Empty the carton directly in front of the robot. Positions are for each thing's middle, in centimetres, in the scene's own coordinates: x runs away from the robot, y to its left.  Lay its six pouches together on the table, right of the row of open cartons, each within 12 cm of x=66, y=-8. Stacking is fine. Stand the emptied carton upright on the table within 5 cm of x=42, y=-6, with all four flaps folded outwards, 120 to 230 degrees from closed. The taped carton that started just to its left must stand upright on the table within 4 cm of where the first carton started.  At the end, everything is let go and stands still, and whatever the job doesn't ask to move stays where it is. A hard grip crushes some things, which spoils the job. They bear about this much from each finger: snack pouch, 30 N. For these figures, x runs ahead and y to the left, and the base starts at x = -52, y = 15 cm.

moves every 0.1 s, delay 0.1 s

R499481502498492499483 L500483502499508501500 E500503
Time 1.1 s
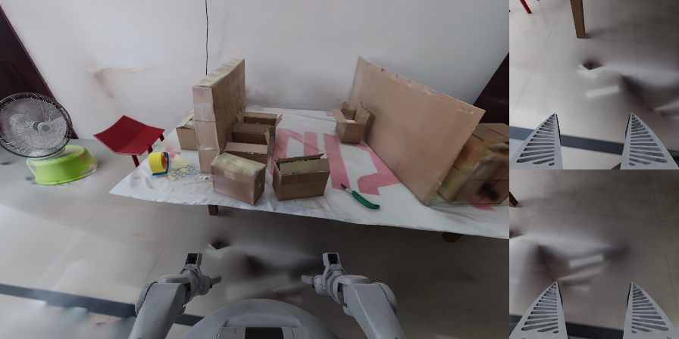C538 R566713345503587550600498498119e554607228 L451712346503587549600498497119e435607229 E500536

R499462504496485498483 L500467504498515501500
R503451508495482497474 L494458507498518502500
R505451508495481497483 L493458508499519503500
R505451509496481497475 L494458508499519503500
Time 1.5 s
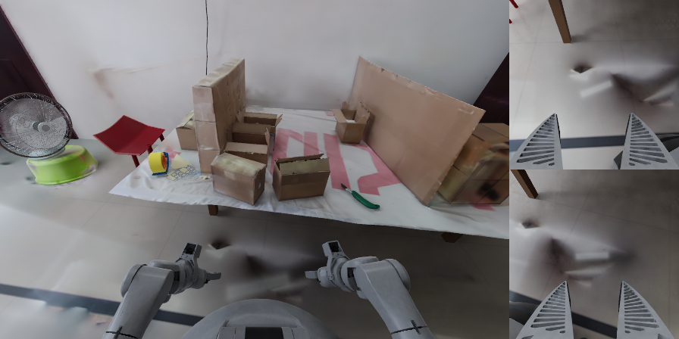C538 R564697346492590543597498522081e568608232 L453698348513588545596499474119e424603234 E500536

R506452509498480497484 L494458507498519503500
R506469507498489497493 L494474506499511502500
R507470505496490495483e582463546 L493473507500511502500
R507460505494486494483e587447561 L500465504498516501500
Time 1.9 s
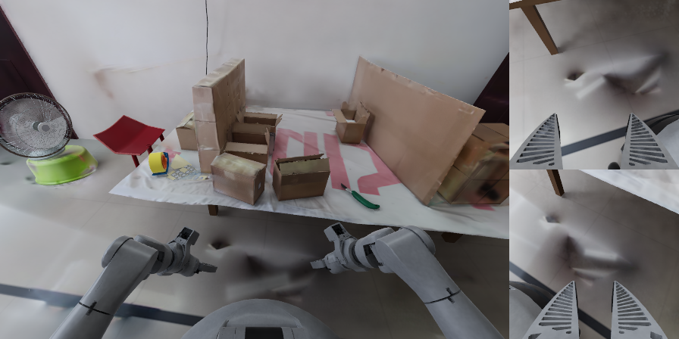C538 R563685347485591539592498540058e587604240 L452687349519590540590500457119e410597242 E500536

R513445507493481492475e588431573 L496458507499518503500
R519435509493478490484e581419577 L494458508499518503500
R525431511494478489475e567411575 L497460507499519503500
R530430519497480488484e547413566 L496460508499519503500
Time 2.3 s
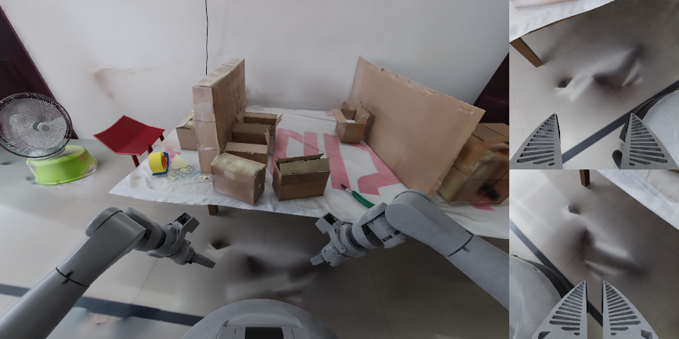C538 R557673344481595525579500561022e608588258 L454673350527591531576499435119e397584253 E500536

R519435521499482490483e527422556 L499460507500519503500
R508438520499482491492e514427551 L500460508501518503500
R501440518499482491500e504428548 L504462506500518503500
R498440517500482490500e497428546 L506463506500518503500
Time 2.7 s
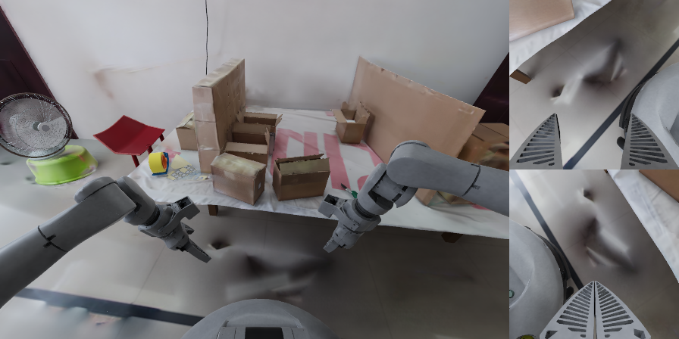C538 R562655343489599511559498580000e619558280 L456658349532593519553499415119e388566265 E500536

R495440516500481490500e490428544 L507462506501519502500
R492442514500481489500e484430541 L508463506502519502500e494461521
R491447516501482489500e477436537 L509465505502518503500e497464521
R490454511501483489500 L512464505502518503500
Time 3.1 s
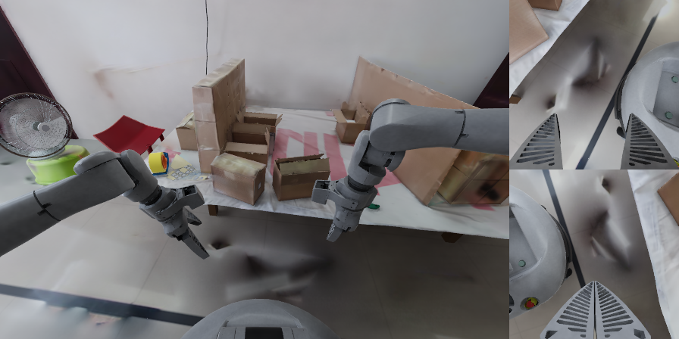C538 R560638343501600504537496593000e614535295 L461646347533594508529498404119e386553274 E500536

R489461505500484489500 L514465506503518503500
R490466499499484488500 L517468503502519502500
R490466500499483488500 L520470500502519502500e505476521
R491467499499483488500 L521471500502519502500e506475522
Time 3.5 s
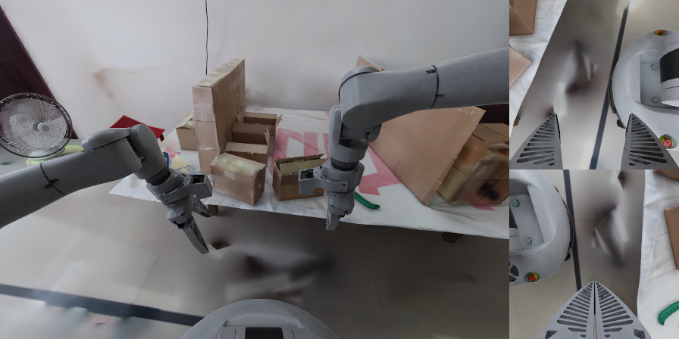C538 R557627342514599503518495598000e604518304 L467637345531595500506498400119e387545282 E500536

R489468497499484488500e458447509 L520467503503519502500
R489469496498484488500e455445505 L521470502503518502500
R488467498499483488500 L521469501502518502500
R490468499499483488500 L521468501502519501500
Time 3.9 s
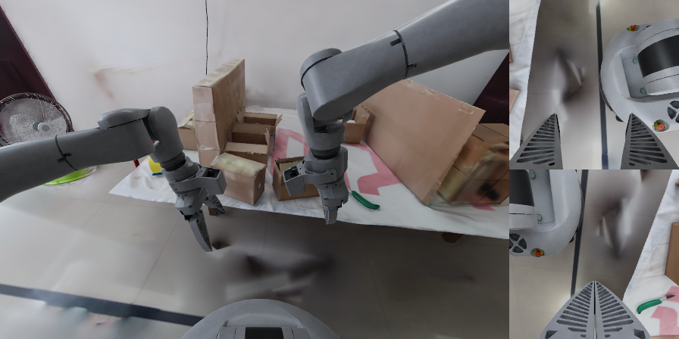C538 R553614339531595504492499600000e588498308 L476628340527596490476497403119e391534291 E500536

R495481499499490493500e470467493 L514472508503513501500
R498492502501497498500e484478493 L508482508503506500500
R499496503 L505490503502503500500
R500498501 L504495499500503500500e504484504
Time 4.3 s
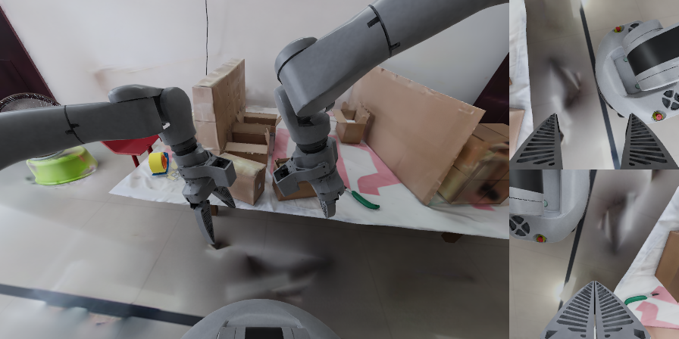C538 R551609339537593506483500599000e578489307 L480621342525596490464500407119e395524296 E500536

L504496498500503500500e505482504
Re491487494 L504490507502503500500
Re489485493 L504493503
R497497504 L503496499500502500500
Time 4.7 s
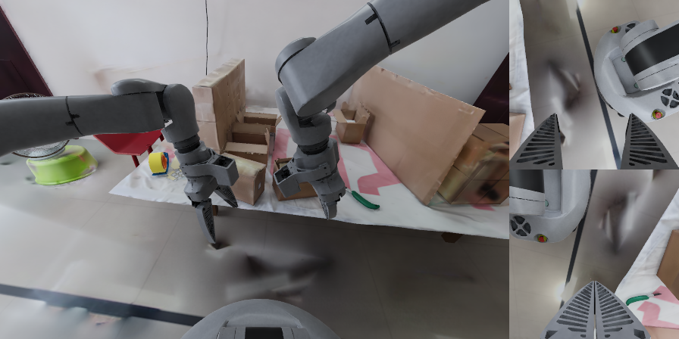C538 R551609339537593506483500599000e577487306 L481619342524596489460499408119e396520297 E500536

L502497499e504484502
L502497499500502500500e505480502
Re491489494 L502490507503502500500
Re490488494 L503493504
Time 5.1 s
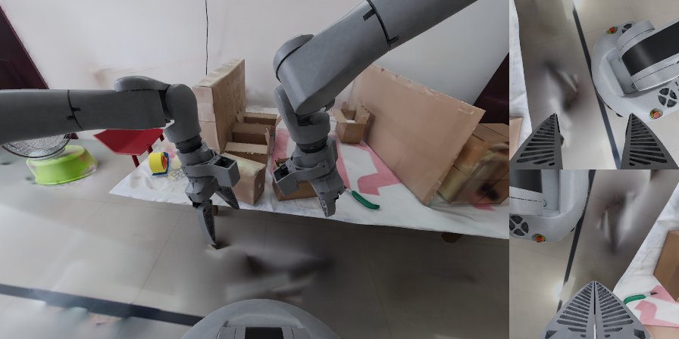C538 R552609338537593506484500599000e576485305 L482619341523597489458499409119e397516298 E500536

R499498503 L503497499500502500500
L502498499e506485503
L502498499500502500500e507482502
L503491506502502500500
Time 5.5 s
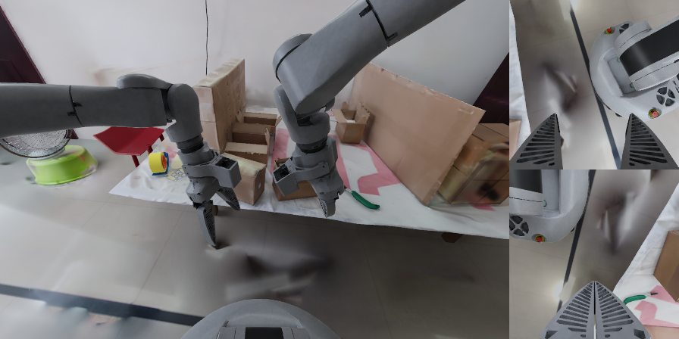C538 R552609339537593506483500599000e574483304 L482619340523597487456498410119e399513299 E500536

Re493493496 L503494503
Re493493496 L502497500500502500500
R499499501 L501498499e506486501
Le505487501
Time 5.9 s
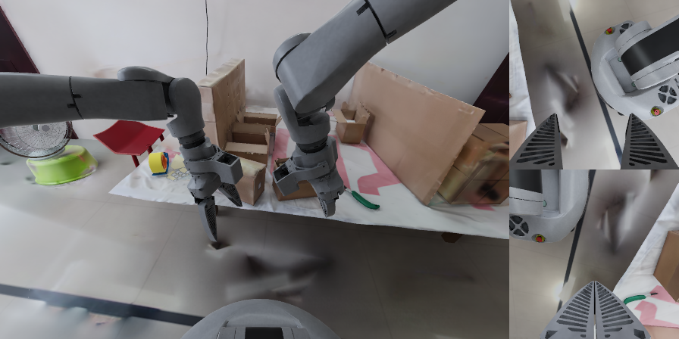C538 R551609339537593507483500599000e573481303 L483619339522596486454497411119e400510299 E500536

L502493506
L502497503
L501498501
hold
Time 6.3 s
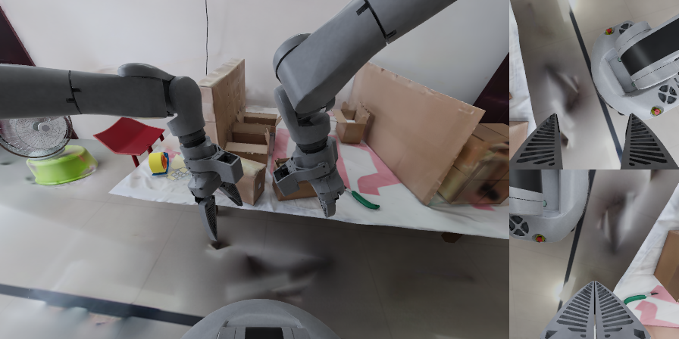C538 R552609339537593506484500599000e573481303 L484617341523597488454499411119e401507300 E500536

hold
B505500500
B510500500
B515500500
B519500500
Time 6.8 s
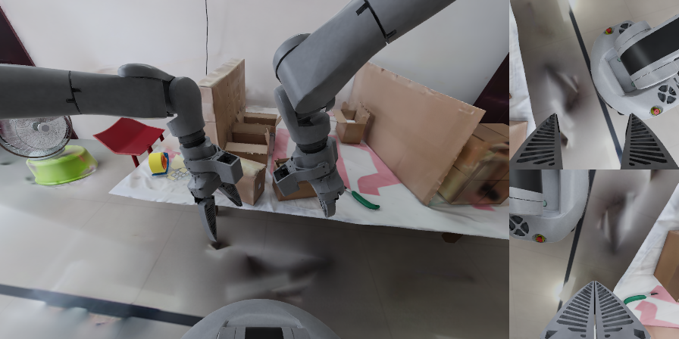C538 R552609340537593506484500599000e573481304 L483617341522597487454499411119e401507301 E500536

B521500500
B521500500
B521500500
B521500500
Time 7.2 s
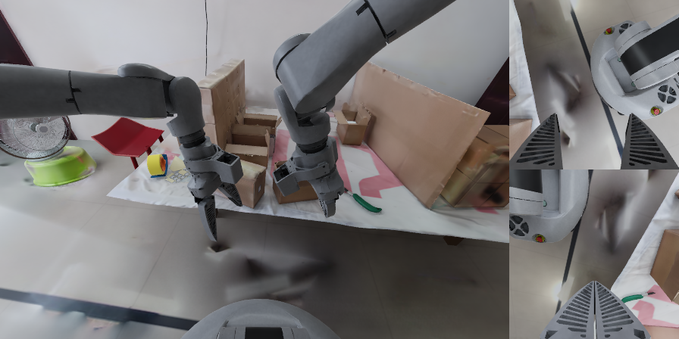C538 R550609339537593507482500598000e572481304 L482617340523597488455499411119e400507298 E500536

B522500500
B522500500
B522500500
B522500500
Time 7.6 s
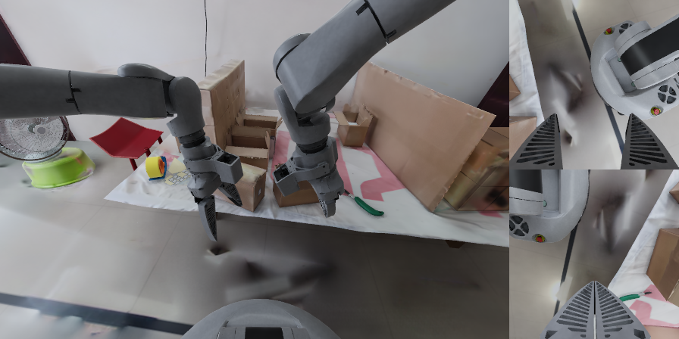C538 R552611340537593507482500598000e573483305 L483619341523597488455499411119e401509299 E500536

B521500500
B521500500
B521500500
B522500500
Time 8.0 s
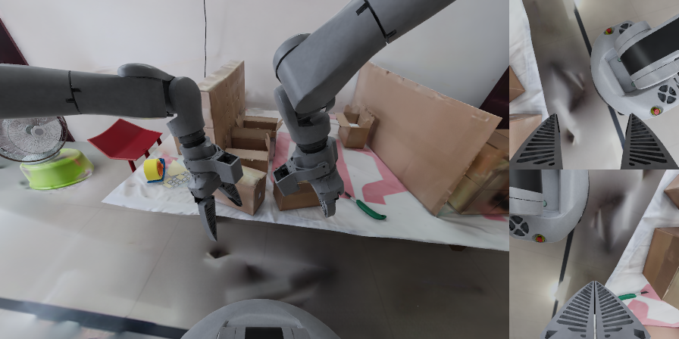C538 R554612343537593507482500598000e575483308 L485620344523597488455499411119e403510302 E500536

B522500500
B522500500
B522500500
B522500500
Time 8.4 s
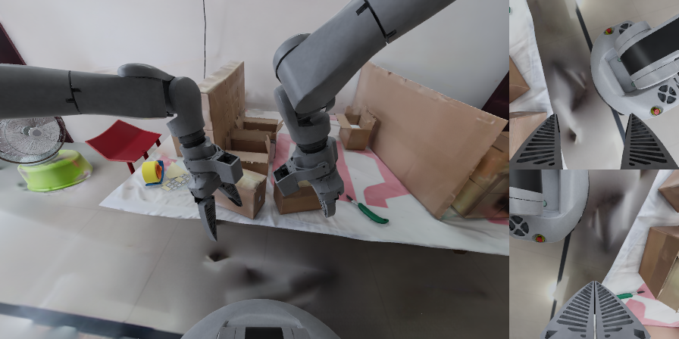C538 R549611342537593507483500599000e571483306 L481619343522597488455499411119e399509301 E500536

B521500500
B521500500
B521500500
B521500500
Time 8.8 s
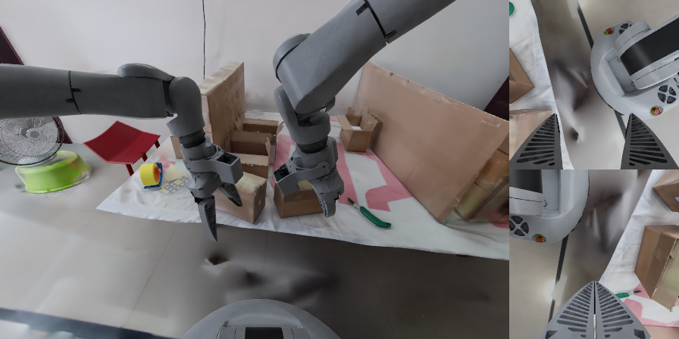C538 R555609339537593507482500598000e576481304 L486617340523597488455499411119e404507298 E500536

B522500500
B522500500
B522500500
B522500500
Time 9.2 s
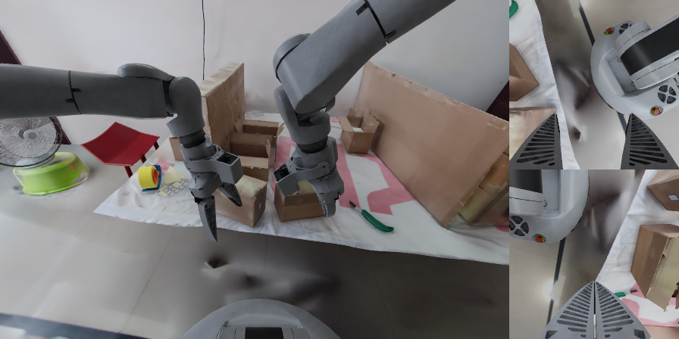C537 R547611339537593507482500598000e568483303 L478619340523597488455499411119e396509298 E500536

B522500500
B522500500
B521500500
B521500500
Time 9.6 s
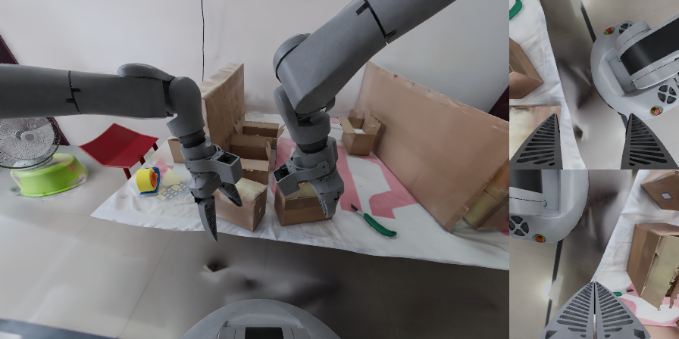C538 R552610340537593507483500598000e574482304 L484618341523597488455499411119e402508299 E500536

B521500500
B521500500
B522500500
B522500500
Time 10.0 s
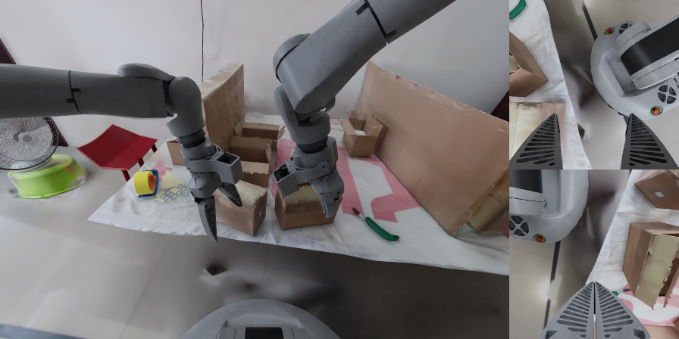C539 R551611337537593507482500598000e573483301 L483619337523597488455499411119e401509295 E500536

B522500500
B522500500
B522500500
B522500500
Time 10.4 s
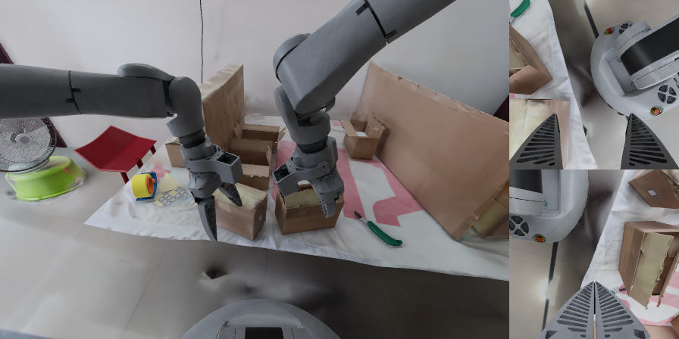C538 R554613340537593506484500599000e575484304 L486620342522597487454499411119e403511301 E500536

B521500500
B521500500
B521500500
B521500500
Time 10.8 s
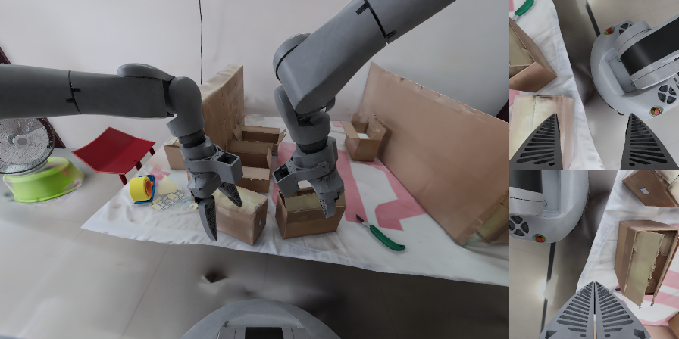C538 R551610343536593507482500598000e573482307 L482618343523597488456499410119e401508300 E500536

B522500500
B522500500
B522500500
B522500500
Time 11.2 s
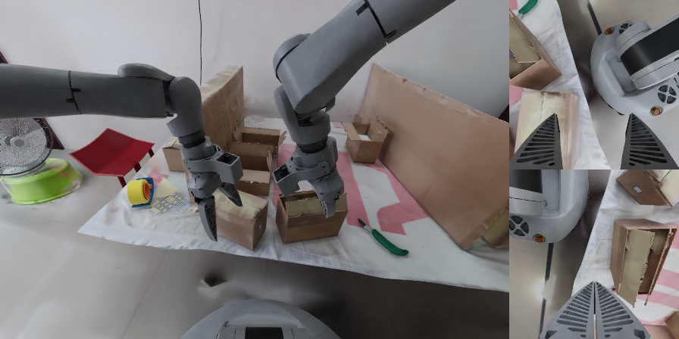C538 R551609338536593507482500598000e573481303 L483617339523597488456499410119e401507296 E500536

B522500500
B522500500
B521500500
B521500500
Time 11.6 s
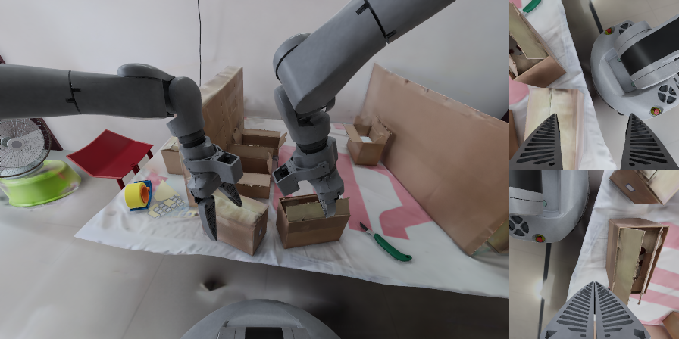C538 R550610339536593507482500598000e572482304 L482618339523597488456499410119e400508297 E500536

B521500500
B521500500
B522500500
B522500500
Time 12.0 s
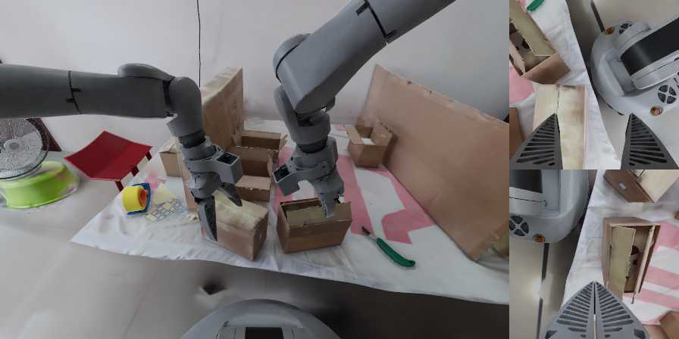C538 R552606340536593507482500598000e573478305 L483614341523597488456499410119e402505298 E500536

B522500500
B522500500
B522500500
B521500500
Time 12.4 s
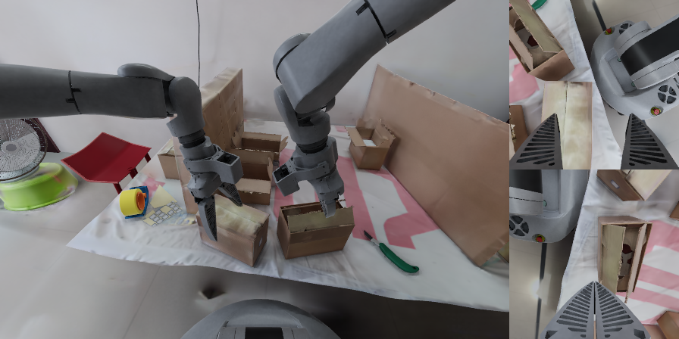C538 R552613340536593507481500598000e574485305 L484621340523597488456499410119e403511297 E500536

B521500500
B521500500
B522500500
B522500500
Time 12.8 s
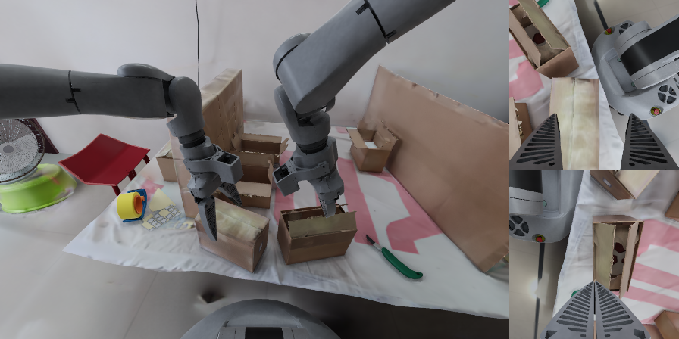C538 R553611339537593506483500599000e574483303 L484619340522597488455499411119e402509299 E500536

B522500500
B522500500
B522500500
B521500500
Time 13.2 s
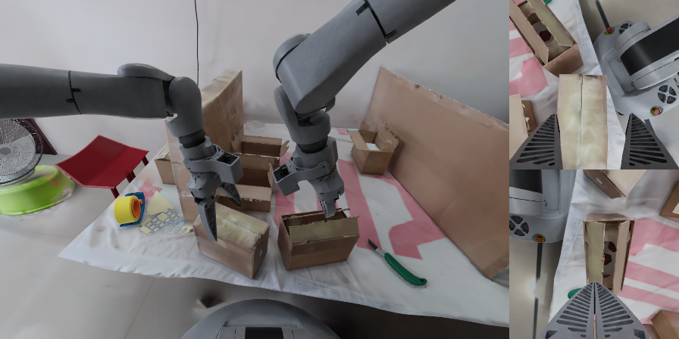C538 R556612338536593507482500598000e577484302 L487620338523597488456499410119e406510295 E500536

B521500500
B516500500
B512500500
B507500500
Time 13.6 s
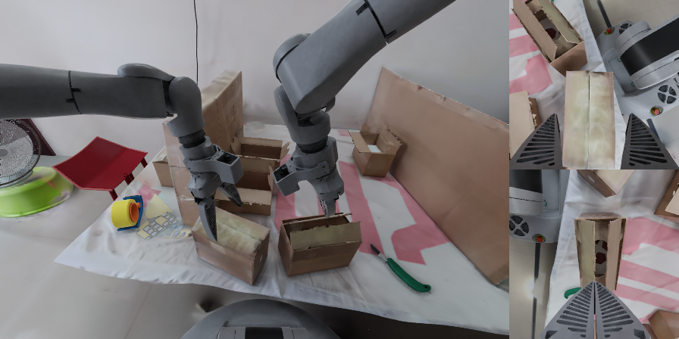C538 R551609341537593507482500598000e573481305 L483617342523597488455499411119e401507299 E500536

hold
hold
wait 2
R500505502499499500500
R500511503
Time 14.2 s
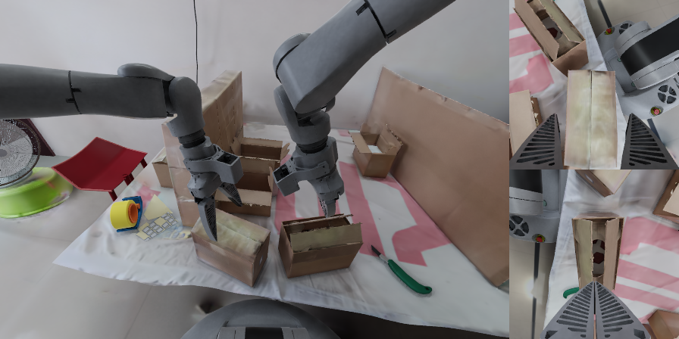C538 R551611341536593507481500598000e573484305 L483619340523597488456499410119e401509297 E500536

R500515503
R500516503
R500516503500499499500
R501514503
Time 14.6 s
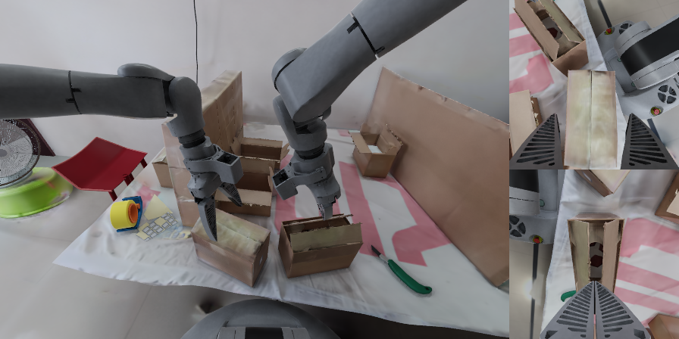C538 R551617342536593507480500598000e572487308 L483619340523597488456499410119e401509297 E500536

R502514502
R501514502
R501512501
R502513499
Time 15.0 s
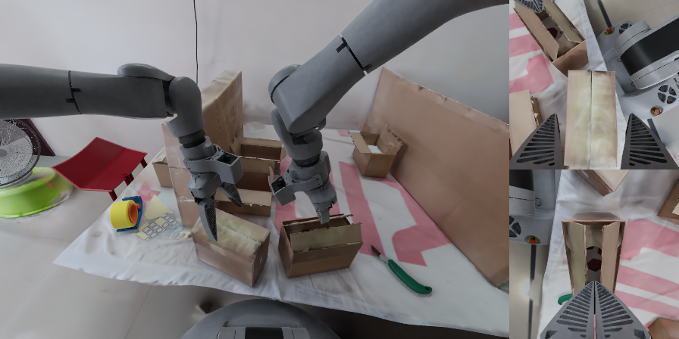C538 R551622343537593507480500598000e571491310 L483619340523597488456499410119e401509297 E500536

R502515499
R502511498
R501502498499500500524
R501496498500500500524
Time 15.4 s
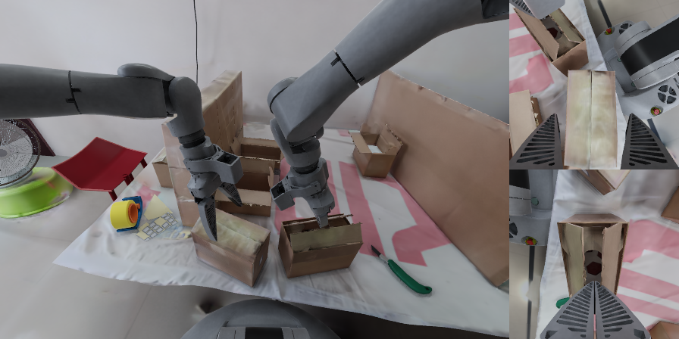C538 R551626343537593507480501598007e571493311 L483619340523597488456499410119e401509297 E500536

R501493500500500500540
R500492500500500500528
R500497500500499500540
R500502501500499500539
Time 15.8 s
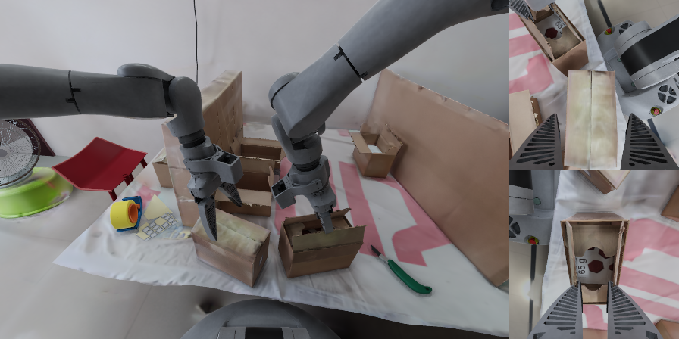C538 R551624342537593507480501598059e571492311 L483619340523597488456499410119e401509297 E500536

R499505500500500500540
R500506500500500500540
R500507504500500500530e495503502
R499507510500500500514e493504502
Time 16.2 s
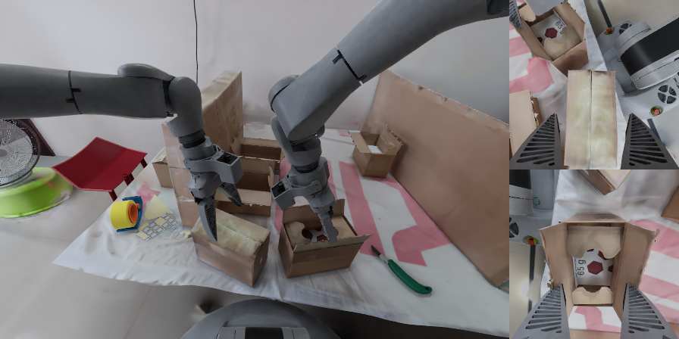C538 R551625343537593507480501598116e570493311 L483619340523597488456499410119e401509297 E500536

R496508512
R497507510
R499511505
R500514502
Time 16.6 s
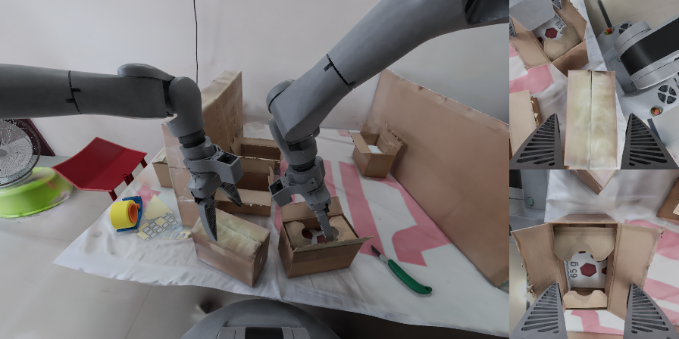C538 R550628347536593507480500598119e569495312 L483619340523597488456499410119e401509297 E500536

R500516502
R500511501
R502496499500499500486
R504483497500499500486
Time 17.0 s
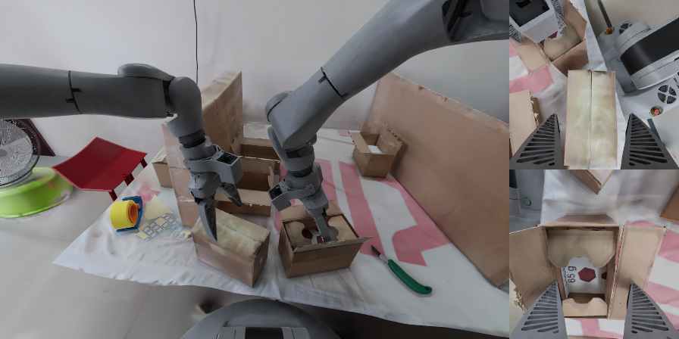C538 R550632347536593507480501598111e569497313 L483619340523597488456499410119e401509297 E500536

R507488496500500500473
R508499496501500500480
R509505495500500499471
R511506492500500499481
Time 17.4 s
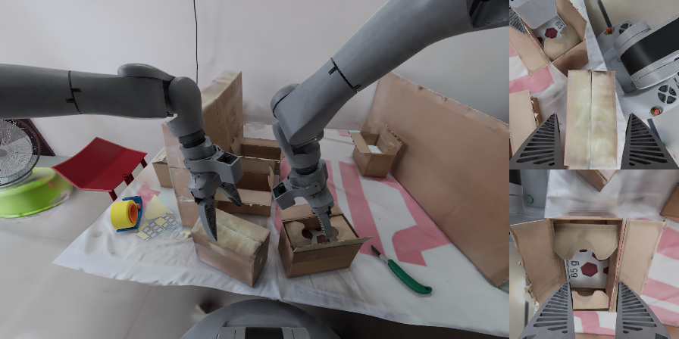C538 R553629346537593507479500598070e571495312 L483619340523597488456499410119e401509297 E500536

R511509492500500500474e512508502
R512510492499501500484e512509502
R506507496499500500493
R506508500
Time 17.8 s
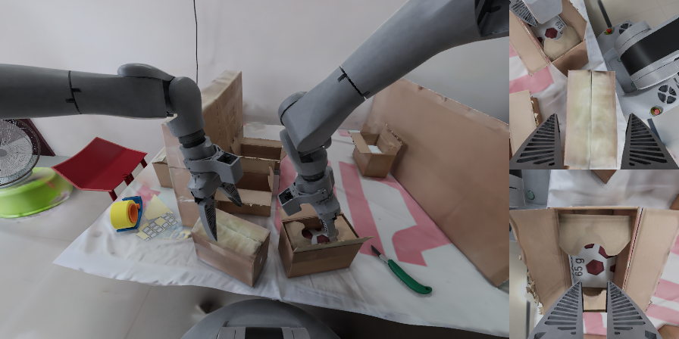C538 R556632344537593507480501598043e574497313 L483619340523597488456499410119e401509297 E500536

R507511501
R508514500
R507512501
R507512501
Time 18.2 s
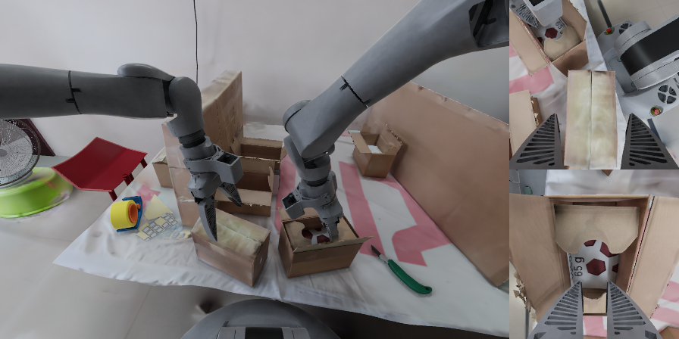C538 R559636344537593507480501598043e575500313 L483619340523597488456499410119e401509297 E500536

R507513502
R508514502
R507512501
R505494501
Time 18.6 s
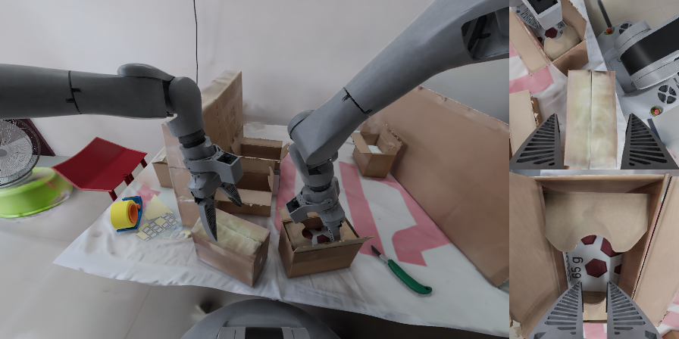C538 R562641344537593507480501598043e577501314 L483619340523597488456499410119e401509297 E500536

R504477501
R509469503
R514469505e517478486
R515478505e517486489
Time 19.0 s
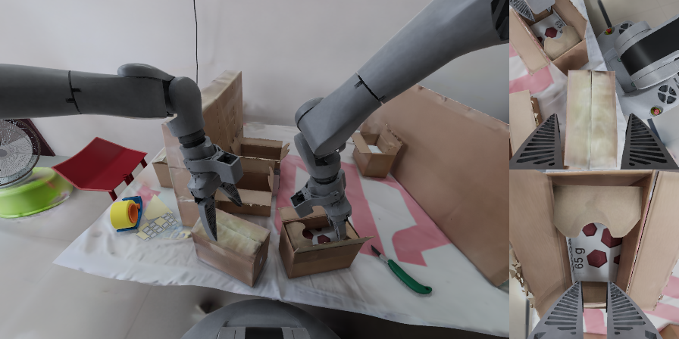C538 R565631345537593507479501598043e580496311 L483619340523597488456499410119e401509297 E500536

R514488504
R513493503
R513493502
R512494502
